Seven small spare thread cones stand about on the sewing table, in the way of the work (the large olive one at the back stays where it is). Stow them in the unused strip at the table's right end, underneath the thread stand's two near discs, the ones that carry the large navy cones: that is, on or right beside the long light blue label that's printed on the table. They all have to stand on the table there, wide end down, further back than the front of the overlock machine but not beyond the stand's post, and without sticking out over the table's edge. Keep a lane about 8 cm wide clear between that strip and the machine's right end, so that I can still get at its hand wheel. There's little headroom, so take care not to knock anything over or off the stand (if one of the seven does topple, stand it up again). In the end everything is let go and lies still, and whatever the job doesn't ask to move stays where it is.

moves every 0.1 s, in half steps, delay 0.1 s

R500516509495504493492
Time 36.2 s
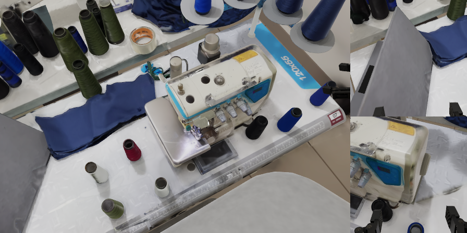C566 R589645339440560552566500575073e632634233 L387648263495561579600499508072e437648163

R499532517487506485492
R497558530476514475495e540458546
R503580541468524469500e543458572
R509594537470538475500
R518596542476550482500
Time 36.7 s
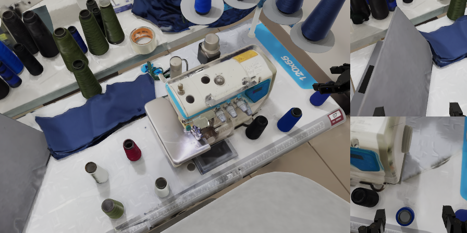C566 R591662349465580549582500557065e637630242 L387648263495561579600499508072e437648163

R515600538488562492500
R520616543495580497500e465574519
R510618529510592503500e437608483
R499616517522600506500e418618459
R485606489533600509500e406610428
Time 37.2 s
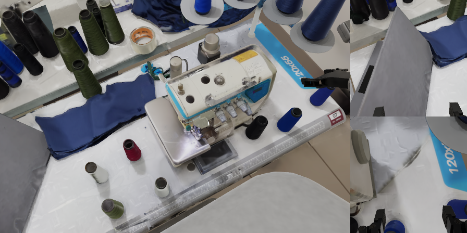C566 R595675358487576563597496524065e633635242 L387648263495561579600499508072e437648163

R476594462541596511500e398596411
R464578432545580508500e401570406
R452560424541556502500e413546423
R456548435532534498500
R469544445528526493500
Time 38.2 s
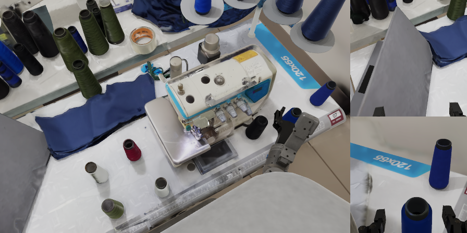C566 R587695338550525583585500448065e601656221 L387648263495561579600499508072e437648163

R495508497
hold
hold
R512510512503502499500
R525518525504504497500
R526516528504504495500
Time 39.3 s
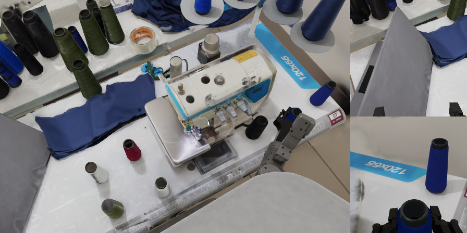C566 R591700343553521582584500446037e598660225 L387648263495561579600499508072e437648163

R502500501500500500484
R500500500500500500484
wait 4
R501486503
R501474507500496500490
R509470537500486500490
R514476564501474498490
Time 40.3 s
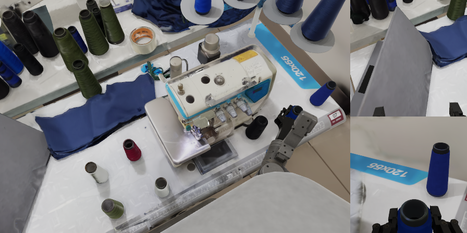C566 R591697348546522586588500452037e603658228 L387648263495561579600499508072e437648163

R519474591504466497490
R518480602501462498490
R514482600502468496490e543492549
R507488592502472496490e525498550
R502494565500482500490
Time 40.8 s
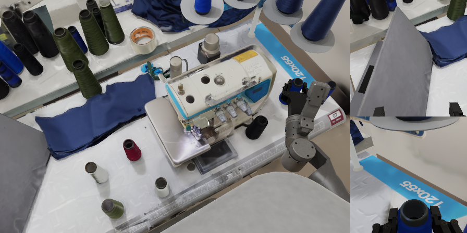C566 R593694369521522595598500479037e614656236 L387648263495561579600499508072e437648163

R503494544503490499490
R499498521503494499490
R503498508
hold
hold
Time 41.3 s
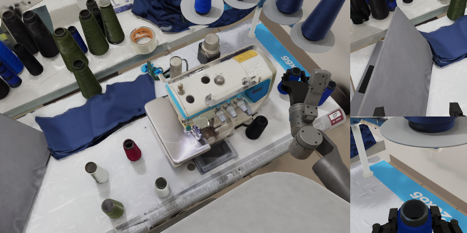C566 R593693375516521596599500483037e616656243 L387648263495561579600499508072e437648163

hold
R496498518500496500490
R493498534500490500490
R488498563500484500490
R482502584498478499490
R476500597501478498490
R474502596501480498490
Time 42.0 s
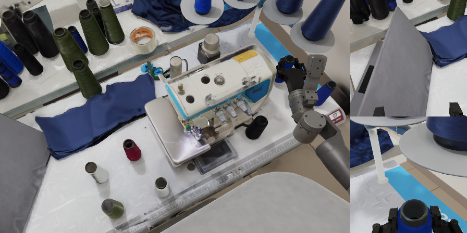C566 R589694391501521598600500499037e616657254 L387648263495561579600499508072e437648163

R471508588500484500490
R474508583500488500490e465514570
R473512571500490500490e460514561
R476512564499494502490
R480514546
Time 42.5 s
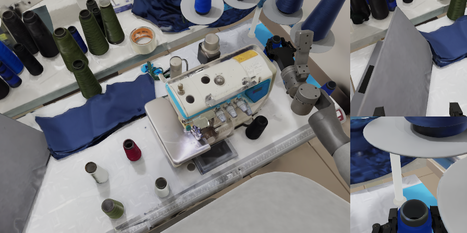C566 R582697411489522597599500511037e611659271 L387648263495561579600499508072e437648163

R484512532502496501490
R489516515
R496516505
R496510500500500500514
R496504500500500500513
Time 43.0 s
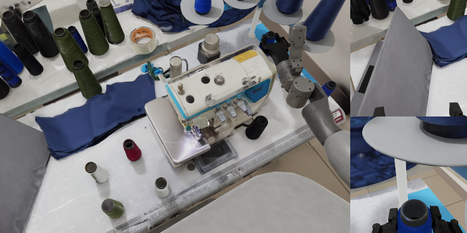C566 R580699415488521597599500512039e607659277 L387648263495561579600499508072e437648163

R496502498500500500510
R496504498
R496504498
R497504496
hold
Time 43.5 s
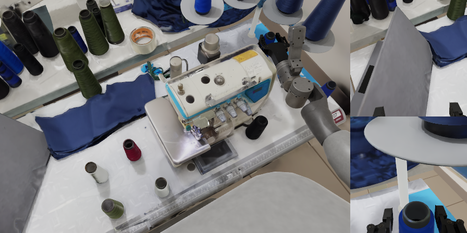C566 R580699415488521597599500512048e607659276 L387648263495561579600499508072e437648163

hold
hold
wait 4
R502500481
R505500462
R516502439500502500516
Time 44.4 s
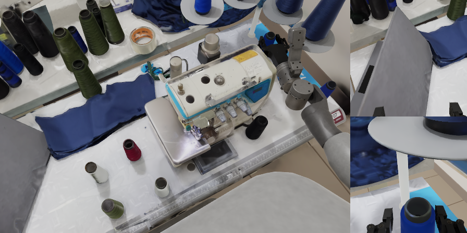C566 R580699412488520597599500513048e609659272 L387648263495561579600499508072e437648163

R525500421500504500516
R536500402500508500510
R545498391502510501500
R555498380502512501500
R562500375502514501500e511478379
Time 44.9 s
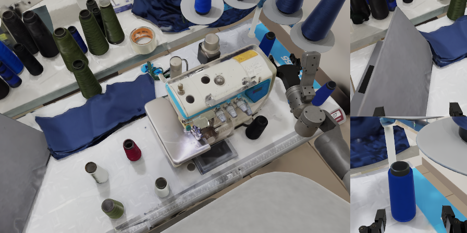C566 R589698387495519598600500505064e616656252 L387648263495561579600499508072e437648163

R562500383503514499500e499476386
R564500398502514501500
R559498422503510499500
R554500437501508498500
R552500452500506500500
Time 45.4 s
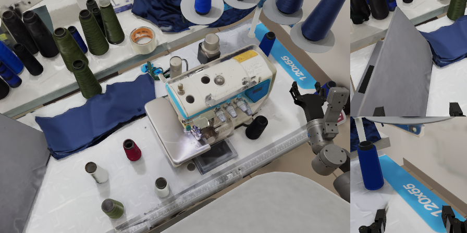C566 R604697364505516599600500495064e618650230 L387648263495561579600499508072e437648163

R552500461502506501500
R546500473e496490476
R537504482e496494485
R524502492
R512502499
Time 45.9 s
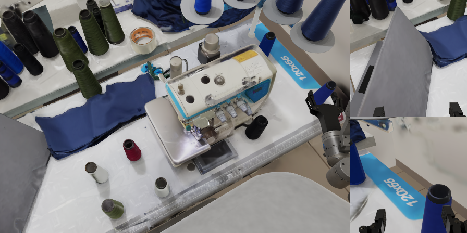C566 R613697358508515599600500492064e618646224 L387648263495561579600499508072e437648163

R504502500
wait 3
R519500498
R533502496503502499500
R540504504
R537506515
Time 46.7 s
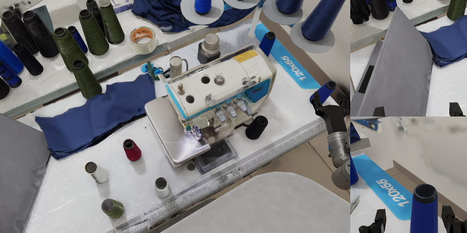C566 R618698357509515599600500491064e619646225 L387648263495561579600499508072e437648163

R523502535
R510506549
R502504543
R499504530
R499504515500498500460
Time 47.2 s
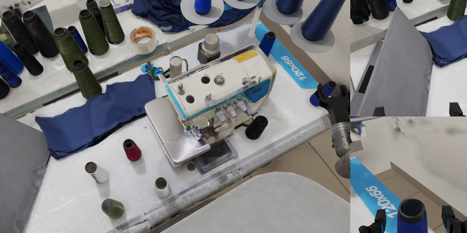C566 R622699366509514599600500491058e620649231 L387648263495561579600499508072e437648163

R497502505500498500460
R500502500500500500469
R500500500500500500488
R500500500500500500490
R500500500500500500490
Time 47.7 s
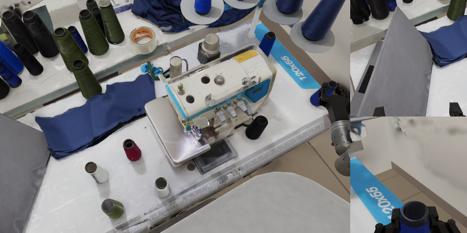C566 R622699367508514599600500492031e620649232 L387648263495561579600499508072e437648163

R500500500500500500490
R500488500
R500476500
R499478502
R499490502
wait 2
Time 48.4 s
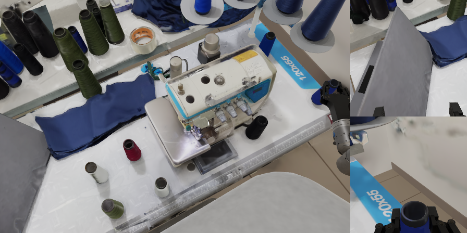C566 R622696367508514599600500492031e620649233 L387648263495561579600499508072e437648163

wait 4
R486496515
R472490531
R439484562
R420484584
R415488595502500501490
R424500594e451552579
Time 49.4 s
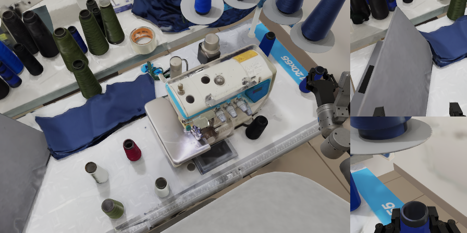C566 R608694382509515598600499491031e617655243 L387648263495561579600499508072e437648163

R436508591e447546579
R448510586
R459510580
R465510578
R475508561
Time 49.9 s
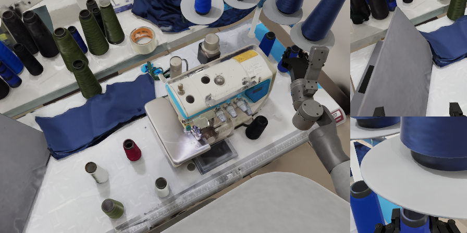C566 R596697405510514599600500490031e606663262 L387648263495561579600499508072e437648163

R480508546
R491512524
R495514511
R496512503500498500514
R496506500500498500513
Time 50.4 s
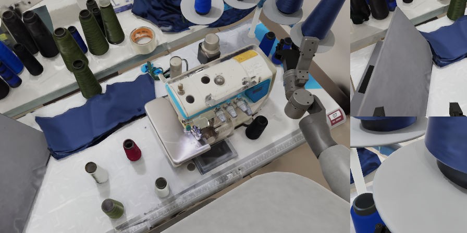C566 R594699409509514599600500491033e603664269 L387648263495561579600499508072e437648163

R496502498500498500510
R498504499
hold
hold
hold
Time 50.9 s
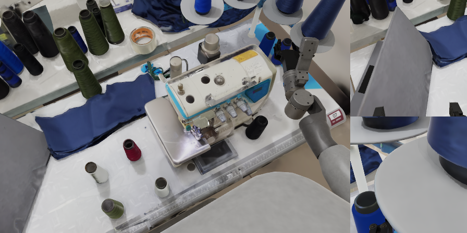C566 R594699409508514599600499492043e604663266 L387648263495561579600499508072e437648163

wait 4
R498500481
R498500463
R497500437500498500500
R497500419500496500500
R497504390502488501521
R499504369502480501521
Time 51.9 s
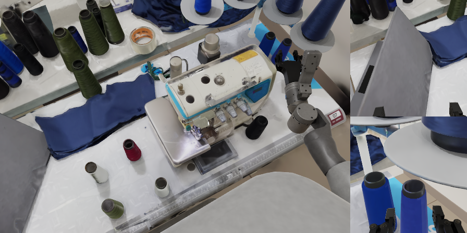C566 R592698393503512599600500497051e608661254 L387648263495561579600499508072e437648163

R502510366500478500513
R501506372500478500500e529454397
R495506380501478498500e518456407
R493506386501482498500
R480506384500480500500
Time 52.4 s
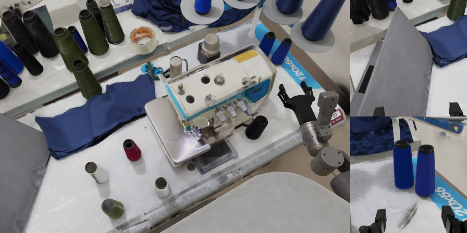C566 R590699361483510598599500517064e616651230 L387648263495561579600499508072e437648163

R469504379502478501500
R460506384500480500500
R453508389500482500500
R448506413502486501500e480478453
R449508431500490500500e474488461
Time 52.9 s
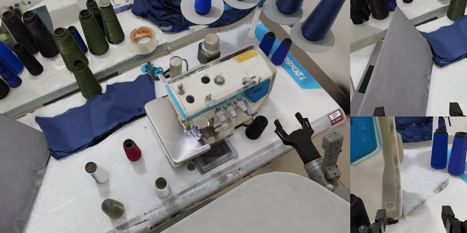C566 R578701333465508593594499535064e617641216 L387648263495561579600499508072e437648163

R458500458501494503500
R469500476
R483498490
R495498497
hold
